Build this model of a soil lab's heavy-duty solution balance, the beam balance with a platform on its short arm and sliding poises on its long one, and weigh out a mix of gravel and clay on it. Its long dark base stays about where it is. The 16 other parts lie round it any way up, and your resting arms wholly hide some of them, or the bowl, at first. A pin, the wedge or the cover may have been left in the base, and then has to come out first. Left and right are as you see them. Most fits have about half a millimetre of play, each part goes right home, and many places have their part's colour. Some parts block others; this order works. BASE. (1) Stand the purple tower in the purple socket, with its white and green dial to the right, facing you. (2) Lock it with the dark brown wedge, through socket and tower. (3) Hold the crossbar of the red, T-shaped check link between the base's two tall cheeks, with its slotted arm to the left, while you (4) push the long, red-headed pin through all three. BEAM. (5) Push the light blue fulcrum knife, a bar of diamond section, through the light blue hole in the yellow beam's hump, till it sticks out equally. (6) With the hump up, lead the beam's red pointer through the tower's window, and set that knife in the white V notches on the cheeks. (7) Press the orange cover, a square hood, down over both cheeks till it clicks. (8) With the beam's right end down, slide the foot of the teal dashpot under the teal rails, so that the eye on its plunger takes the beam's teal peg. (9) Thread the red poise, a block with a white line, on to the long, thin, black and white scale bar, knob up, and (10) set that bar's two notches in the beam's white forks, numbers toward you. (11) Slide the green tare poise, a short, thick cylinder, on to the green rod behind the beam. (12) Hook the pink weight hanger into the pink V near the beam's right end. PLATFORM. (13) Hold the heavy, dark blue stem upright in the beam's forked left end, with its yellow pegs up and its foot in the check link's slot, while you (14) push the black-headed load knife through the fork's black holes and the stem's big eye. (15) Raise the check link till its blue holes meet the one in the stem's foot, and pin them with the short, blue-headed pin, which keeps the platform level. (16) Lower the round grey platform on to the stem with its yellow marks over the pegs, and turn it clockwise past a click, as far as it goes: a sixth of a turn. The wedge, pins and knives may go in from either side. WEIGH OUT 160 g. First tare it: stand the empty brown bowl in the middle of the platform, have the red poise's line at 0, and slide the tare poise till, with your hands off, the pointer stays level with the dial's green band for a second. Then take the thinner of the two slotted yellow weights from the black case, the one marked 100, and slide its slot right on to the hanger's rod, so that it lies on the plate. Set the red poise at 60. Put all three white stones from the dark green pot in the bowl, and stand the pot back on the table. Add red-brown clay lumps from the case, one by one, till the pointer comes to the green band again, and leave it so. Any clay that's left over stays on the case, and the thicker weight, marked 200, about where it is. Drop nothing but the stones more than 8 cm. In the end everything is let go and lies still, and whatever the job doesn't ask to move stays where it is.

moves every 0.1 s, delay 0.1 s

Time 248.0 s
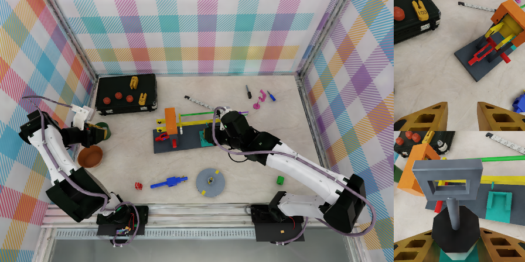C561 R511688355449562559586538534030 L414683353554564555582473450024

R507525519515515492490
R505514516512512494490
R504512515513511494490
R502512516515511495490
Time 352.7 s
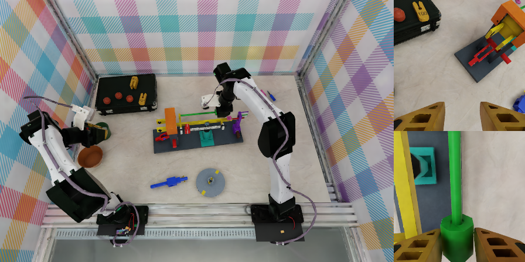C561 R522710391479597511486486598026 L414683353554563555582474450029

R503499501
R503499501
R502499501
R502499501
R501499500
hold
R499499500
R498499500
R496499500
R495498500
R494499499
R493500498
R491500497
R490500497
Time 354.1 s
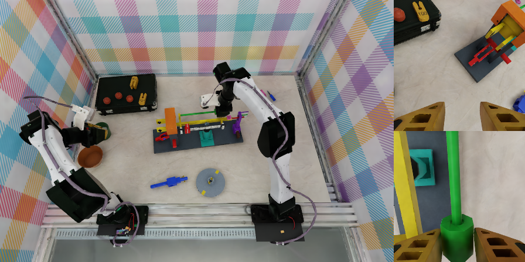C561 R522710391479597511487486598026 L414683353554563555582474450029

R492500497
R495500498
R498500498
R498500499
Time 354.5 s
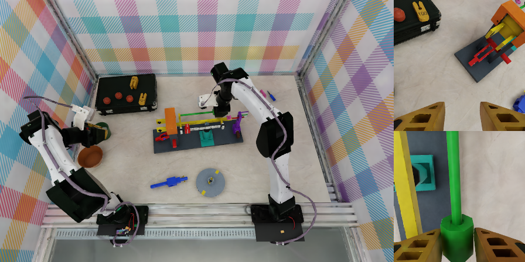C561 R520710391478597511487486598026 L414683353554563555582474450029

R498500498
R498500498
R499500498
hold
hold
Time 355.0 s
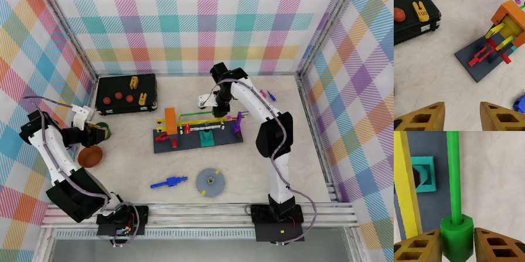C561 R519710391478597511487486598026 L414683353554563555582474450029

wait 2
R501500500500499499516
R501500500500499499516
R506500501500500500515
R511503501
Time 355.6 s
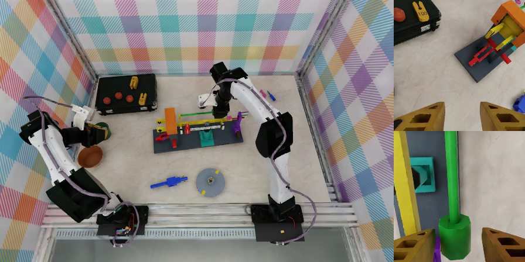C561 R519709391478597512487485598040 L414683353554563555582474450029

R515503501
R516504500
R518504500
R519504500
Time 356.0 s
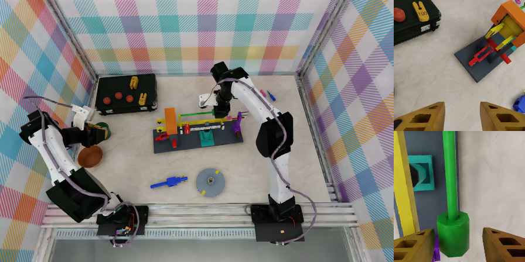C561 R520710392479597511487486598041 L414683353554563555582474450029

R517501500
R516499500
R513497499
R510496498
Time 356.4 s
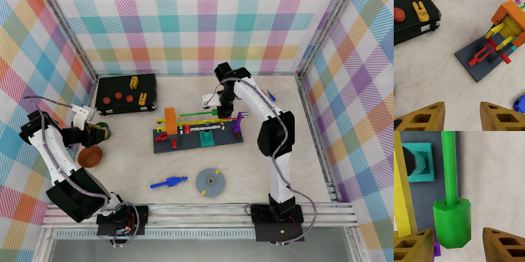C561 R524711392480597510487487598041 L414683353554563555582474450029

R508495498
R507495497
R507495497
R507495497
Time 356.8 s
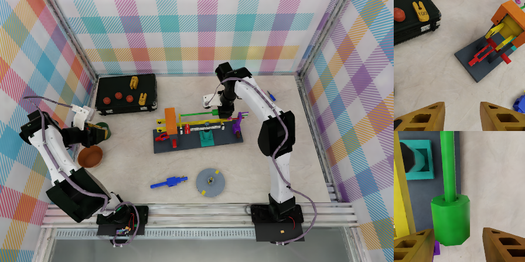C561 R525711392480597510487487598041 L414683353554563555582474450029

R506495498
R503496499
R502497500
R502497501
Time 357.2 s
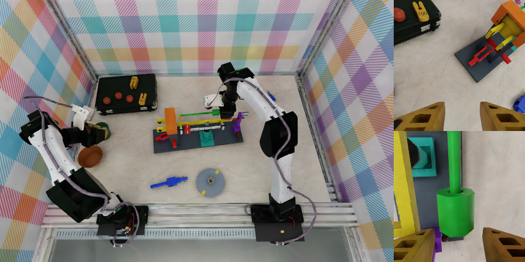C561 R526711391479597510486487598041 L414683353554563555582474450029

R501498501
hold
hold
hold
R500499501501500500470
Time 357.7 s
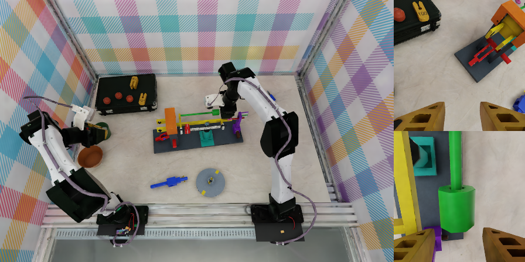C561 R526710391478597510486487598041 L414683353554563555582474450029

R500499501501500500470
R495499500501500500484
R491499499
R487499499
